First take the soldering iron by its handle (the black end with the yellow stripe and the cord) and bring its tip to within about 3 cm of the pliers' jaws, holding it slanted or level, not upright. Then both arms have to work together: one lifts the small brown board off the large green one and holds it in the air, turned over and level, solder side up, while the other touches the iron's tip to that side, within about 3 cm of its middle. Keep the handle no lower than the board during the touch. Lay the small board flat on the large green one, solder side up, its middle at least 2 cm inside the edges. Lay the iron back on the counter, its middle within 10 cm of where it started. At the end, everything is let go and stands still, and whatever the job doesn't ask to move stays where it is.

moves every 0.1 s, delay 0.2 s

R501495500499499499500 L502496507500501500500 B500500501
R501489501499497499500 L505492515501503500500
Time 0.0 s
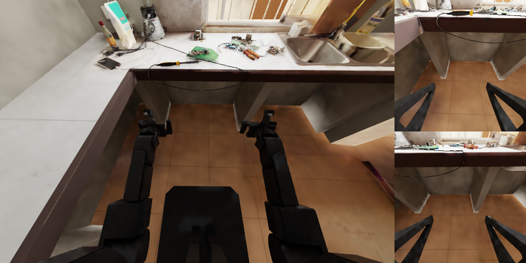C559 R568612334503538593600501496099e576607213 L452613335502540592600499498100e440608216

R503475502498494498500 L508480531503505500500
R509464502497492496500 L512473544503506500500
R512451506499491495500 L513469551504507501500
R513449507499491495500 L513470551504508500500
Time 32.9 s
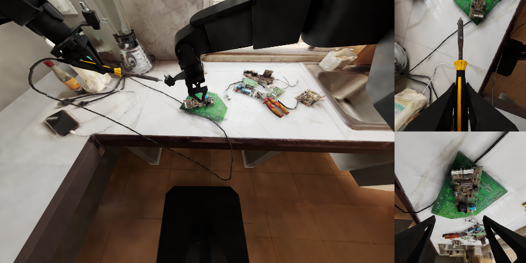C559 R500581344525597505486499599091e550500312 L419553342530595511533500406022e379501268

R489511503500498498500e477504498 L487503497
R486509503501498498500 L488502497
R487508501 L489502497e499494495
R491510501499500499500 L490502497e499493495
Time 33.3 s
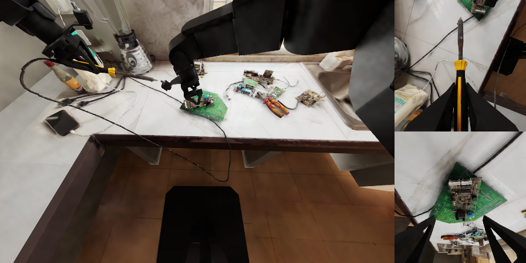C559 R496585345528596505483500599091e544503312 L416553342530595511534501406022e379500267

R493509501499499498500 L488501497
R492509500500499499496 L492502498
R491508499 L494501498
R491509499500499499500 L495501498
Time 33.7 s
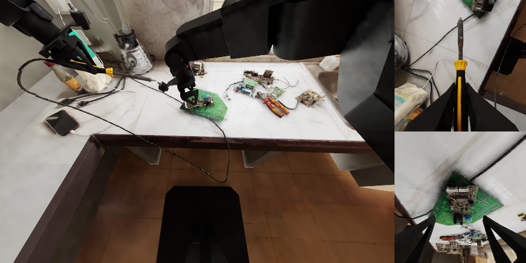C559 R494586346529596505483500598089e540505312 L414553342530595511535500406022e379499267

R492508500 L495501498
R494506499 L495501498
R497505499 L496501498
R499504500 L498500499
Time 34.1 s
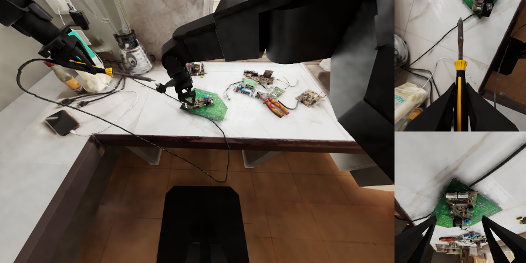C559 R492588346529596505482501598087e537506311 L413553341530595511535500406022e379499267

R499504500
R499504500
R498504499
R498503498
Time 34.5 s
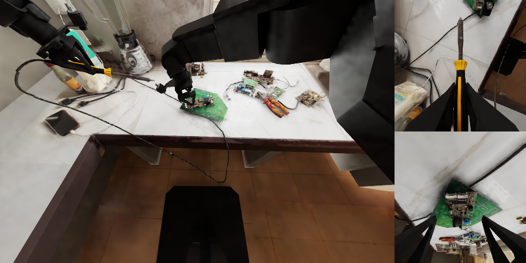C559 R492588346530595505482500598087e537506311 L413553341530595511536500407022e378499266

R499501499
hold
hold
R499503500
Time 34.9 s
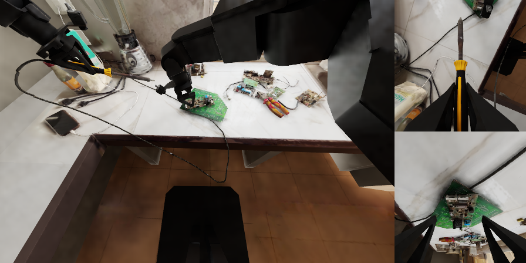C559 R492589346530595505482501598087e536507311 L413553341530595511536500407022e378499266

R499506500
R499506500
R499507500
R498506501
R498506500
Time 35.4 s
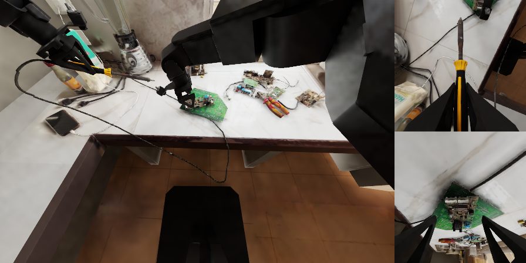C559 R492591346530595505482500598087e535508311 L413553341530595511536500407022e378499266

R498506500
R499507500
R499506501e501510501
R499507500e501511501
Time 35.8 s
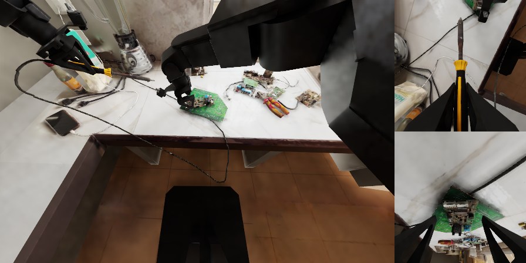C559 R491593346530595505482500598087e535510311 L413553341530595511536500407022e378499266

R496507498
R497503500
R497502501
R497503500
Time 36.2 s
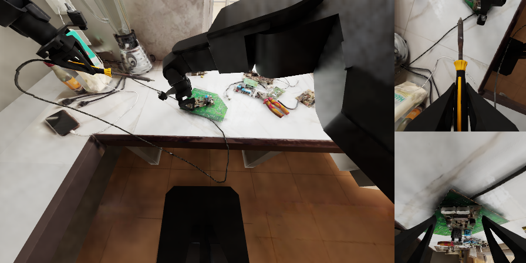C559 R492596346531595505482501598087e534513311 L413553341530595511536500407022e378499266

R497505499
R498506499
R498506499
R500500500
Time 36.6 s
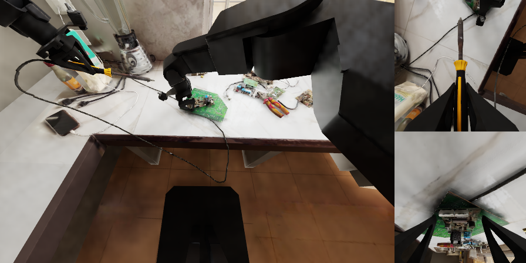C559 R491598346531595505482500598087e534514311 L413553341530595511536500407022e378499266

R500500500500500500500
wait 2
R498498498
R497496497499500501500
R498496497499500501495
R498497499500500501495
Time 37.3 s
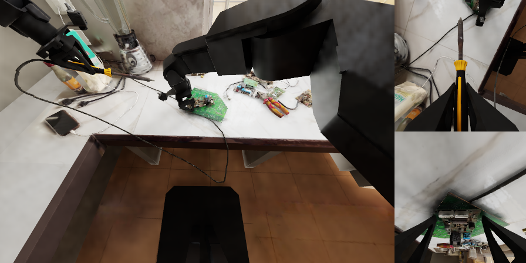C559 R491598347531595506482500598087e534514311 L413553341530595511536500407022e378499266

R498497499499500501492
R499497499499500501492
R498497499500500501492
R498497499
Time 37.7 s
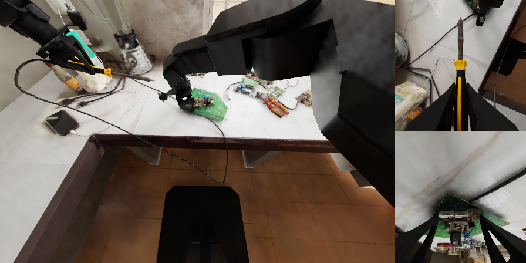C559 R491597346531595505482500598075e534514311 L413553341530595511536500407022e378499266

R499497500
hold
hold
hold
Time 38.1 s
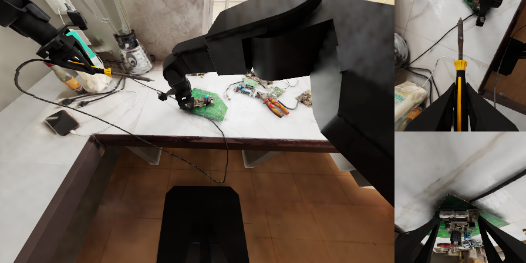C559 R491597346530595505482500598071e534514311 L413553341530595511536500407022e378499266

R501501500
R501502500
R501502500500500500495
R500501500500500500495
R501501500500500500492
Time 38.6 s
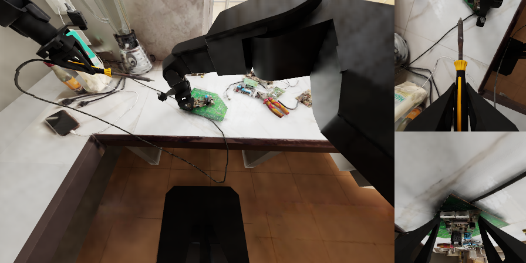C559 R491597346530595505481501598069e534514311 L413553341530595511536500407022e378499266

R501501501500500500492
R501501501500500500495
R500500501500500500495
R501500501500500500506
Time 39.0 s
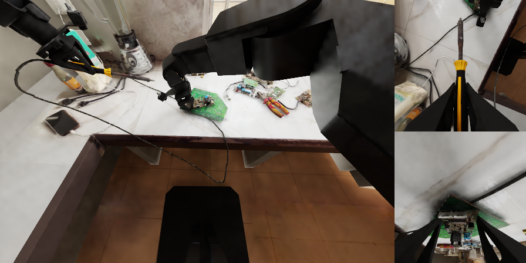C559 R491597346530595505481501598065e534514311 L413553341530595511536500407022e378499266

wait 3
R500495501501501502500
R500491500501502505500
R500483498501502511500
R505474502503503515500
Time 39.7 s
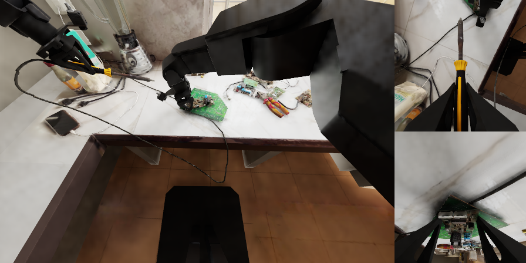C559 R489597345527596505482500598065e537512312 L413553341530595511536500407022e378499266

R510468504504504516500
R508468501503503517500
R506472497503502518500
R507474497503503518500
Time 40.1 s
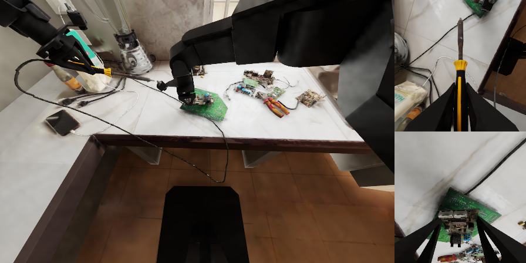C559 R490588346504600508489492599065e551507313 L413553341530595511536500407022e378499266

R510476498503503518500e551499498
R511477499503503518500e550504496
R510481497502504519500
R511487496502504518500
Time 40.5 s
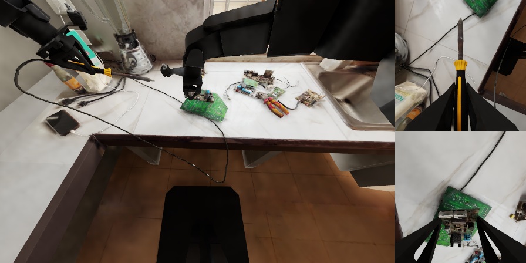C559 R492578347478596515497484599065e568505312 L413553341530595511536500407022e378499266

R510489493501503518500
R511487495501503518500
R511486496502503518500
R512487498502504518500
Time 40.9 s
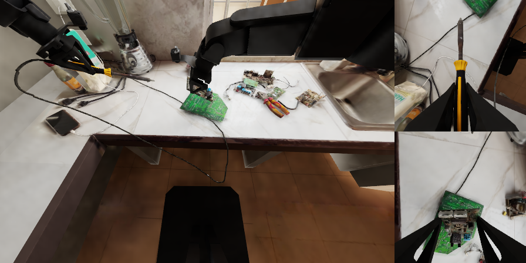C559 R495572348455587521507480598065e585508309 L413553341530595511536500407022e378499266

R511491496501504518500
R512493497502504517500e533527486
R512496496502504517500e531530485
R511498496501504519500
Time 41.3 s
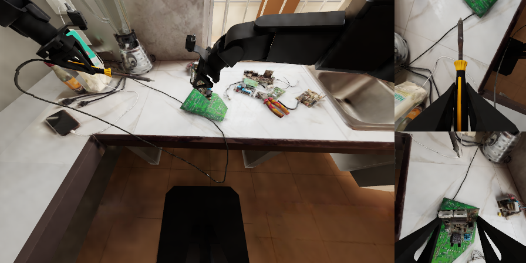C559 R498567348436571528518478596065e597514304 L413553341530595511536500407022e378499266

R512499497501504518500
R512497499502505518500
R513498499502505517500
R512499497501504517500
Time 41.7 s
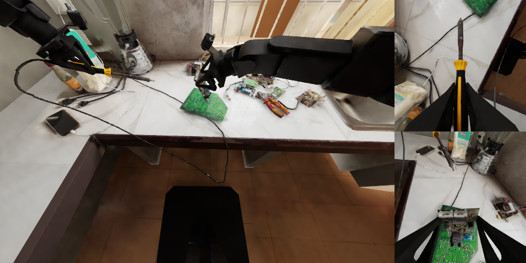C559 R501565349420550535529481594065e607524299 L413553341530595511536500407022e378499266

R512500498502504518500
R512501499502505518500
R511507499501505517500
R508509498502504517500e507534485
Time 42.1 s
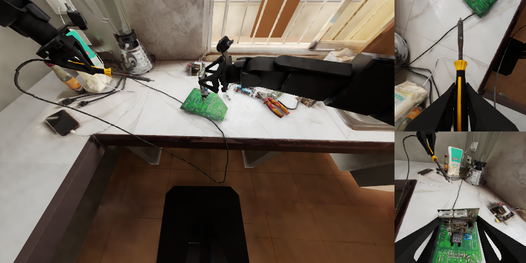C559 R504563349412525541539487591065e612534294 L413553341530595511536500407022e378499266

R508512499502505517500e503536486
R509515502500506518500
R510517503500505514500
R510515504501505512500
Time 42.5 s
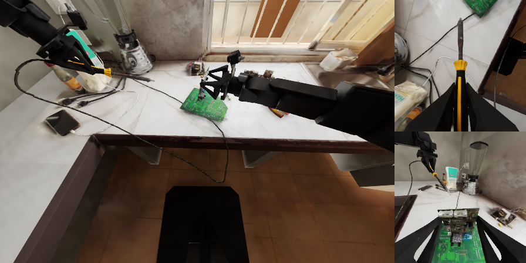C559 R506566347411497546546496589065e614546288 L413553341530595511536500407022e378499266

R511516502500504506500
R512518499498502501500
R515515496496501496500
R518517494493502490500
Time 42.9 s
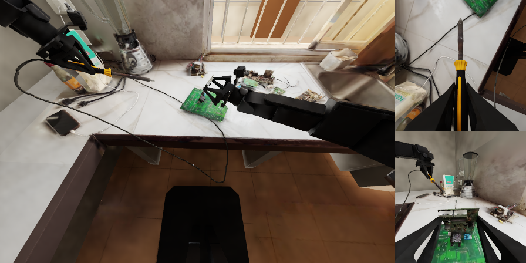C559 R509570347414489549550499587065e615551285 L413553341530595511536500407022e378499266

R524520492491502485500
R522522488490501483500
R519525487489500482500e515489490
R516519488490499483500e512490492
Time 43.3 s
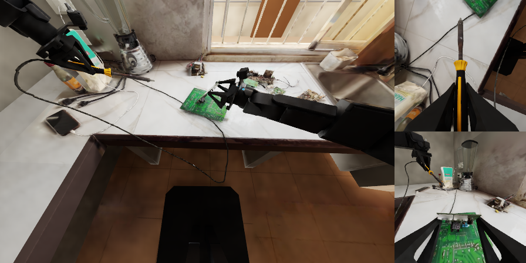C559 R517579344415514551551500586065e620548282 L413553341530595511536500407022e378499266

R513516491491500486500
R511513493493500488500
R509509496495500490500
R508512496495500491500
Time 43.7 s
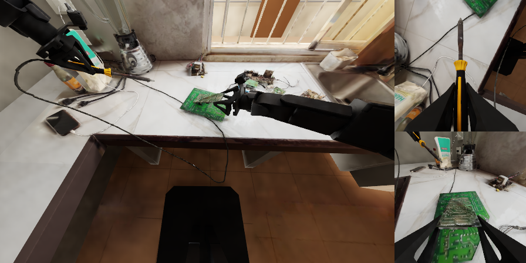C559 R520585341419533548551500586065e623546280 L413553341530595511536500407022e378499266

R508514495494500492500
R508513496495500492500
R507512497496500493500
R506510497496501494500
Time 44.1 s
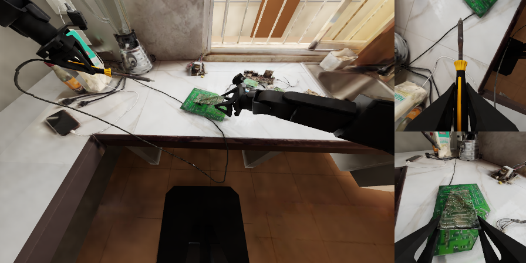C559 R522588340423545545550500587065e623544281 L413553341530595511536500407022e378499266

R506511497496501494500
R504509497496500494500
R503507497497500496500
R501504498
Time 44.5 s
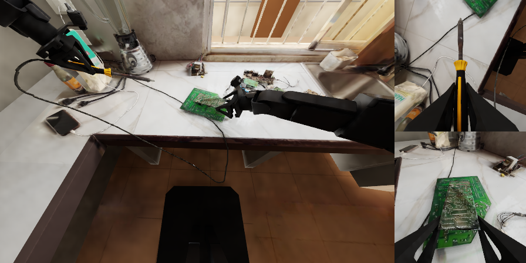C559 R524592340427552543551500586065e623543282 L413553341530595511536500407022e378499266

R500503498
R500503498
R500503498
hold
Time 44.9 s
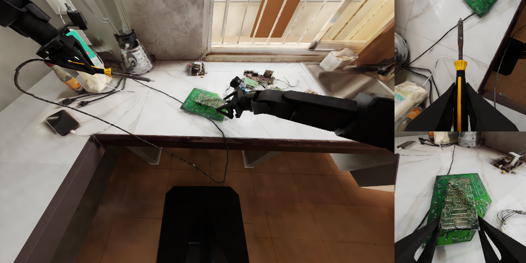C559 R524593340427553543551500586065e622542282 L413553341530595511536500407022e378499266

hold
hold
hold
R500495500500500500490
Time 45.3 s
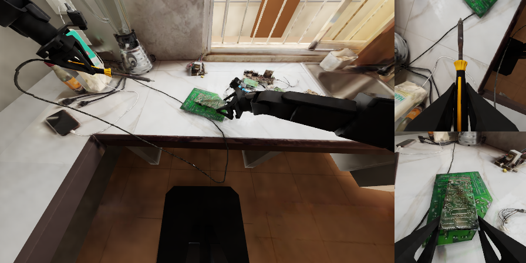C559 R524593339428554543551500586065e622542282 L413553341530595511536500407022e378499266

R500490500
R499480501 L508499498
R498471502502499502490 L515497497
R498469504504499503490 L528494493499502502490
R499471506504500504490 L538492491499503502490
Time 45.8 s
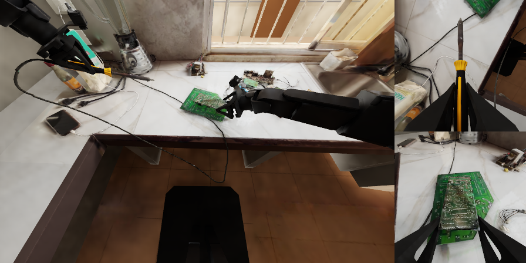C559 R523590338427555541550502587065e623541283 L414553341530595512538500408022e378499266

R499476506503501504490 L539493491500505502490
R499481506503501503490 L539494490499505502490
R499483504503500503490 L543493491499505503490e511485511
R499485504503500503490 L547492491499506503490e513482514
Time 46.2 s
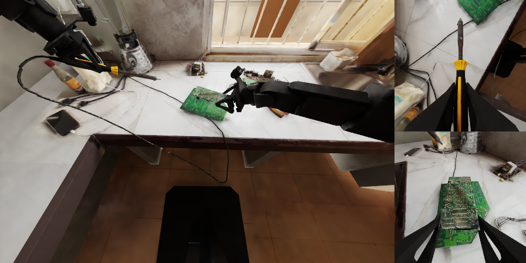C559 R521583339425552542550501587065e623538283 L424550339527596512541500409022e379496266

R500487504503501503490 L547492490499506503490
R501490504 L545495490499505503490
R501492503 L544494489499505503490
R502493503 L545492489499505503490
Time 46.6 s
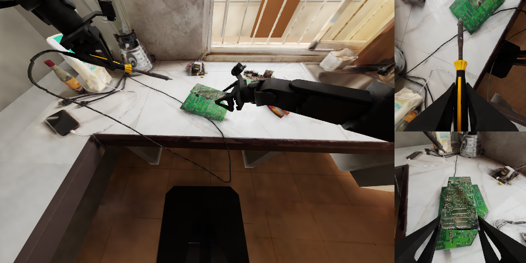C559 R521581340424550542549501587065e623538283 L438547337525596510539500408022e383492270

R502493503 L545492489499505504490
R502493503 L543493489499506504490e522479518
R502495502 L544495489499506503490e525479518
R502498501 L541497491499504504490
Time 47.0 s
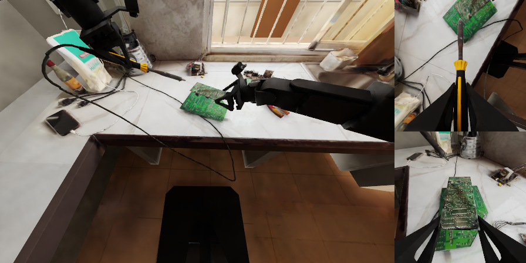C559 R521580340424549543550501587065e623538283 L453544334522597508537499407022e389487275

R502499501 L534500492498504502490
L528506495499504502490
L523509499
L520511498499503502490
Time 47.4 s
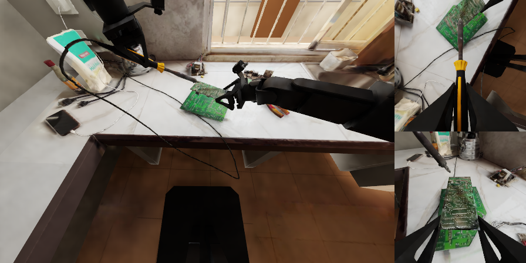C559 R521579340424548544550501587065e623538282 L465543333520598507536500407022e396482281

L517514497499503502490e515496512
L513517498499502501490e513499511
L510516497498503502490
L510512498499503501490
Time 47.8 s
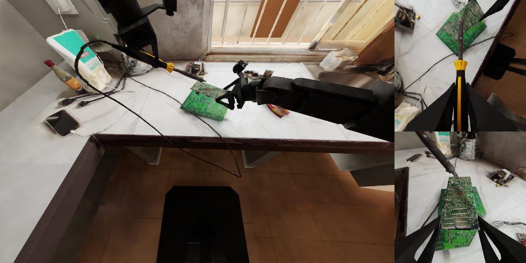C559 R521579341424548544550501587065e623538282 L470546334520598507536500407022e400481284

L508513498
L506515497
L506515497
L506513497
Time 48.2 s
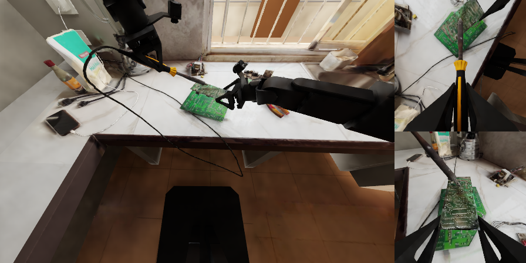C559 R521579341424548544550501587065e623538282 L472548334520598507535500407022e401481285

L506512496499502502490
L505511496499502502490
L505509495498503502490
L505509495498503501490
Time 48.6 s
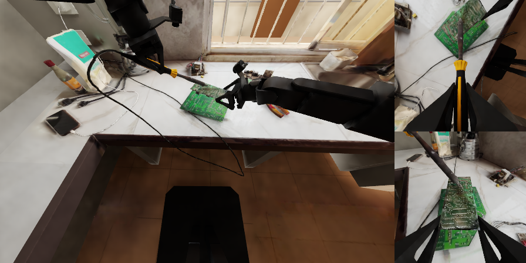C559 R521579341424548544550501587065e623538282 L472549334520598508536500407022e402482286

L505509496
L504508496
L503506497
L502503498
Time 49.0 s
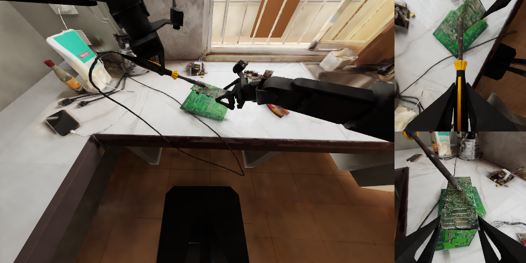C559 R521579341424548544550501586065e624538282 L472551334520598506535499406022e402482287

L501503498
L501503498
L501502498
hold
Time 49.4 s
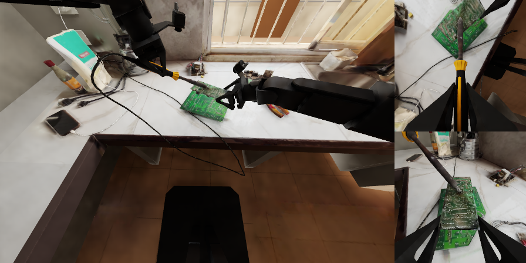C559 R521579341424548544550501586065e624538282 L473551334519598506535499406022e402482287

hold
hold
hold
hold
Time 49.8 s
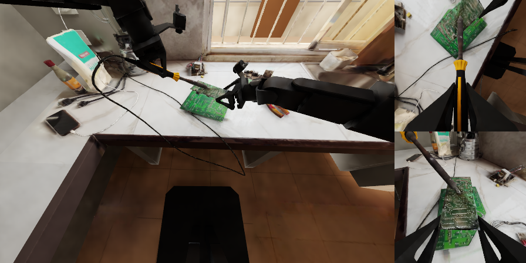C559 R521579341424548544550501586065e624538282 L473552333519598506534499406022e402482287

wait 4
L496495499
L492490497
R498504500 L484492494502501497490
R497509500 L478495491503502493490
R496517501 L474506491504501490490
R496527501 L477518491504502488490
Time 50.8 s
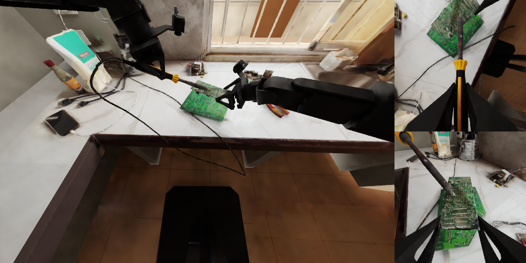C559 R522579341424547545550500586065e623539282 L470552330522597505529498404022e399485285

R495529501 L483523488501502489490e471530482
R492527498498498500490 L483527488501502489490e473532482
R493525499 L485524491503503487490
R494526499 L482522492503502488490
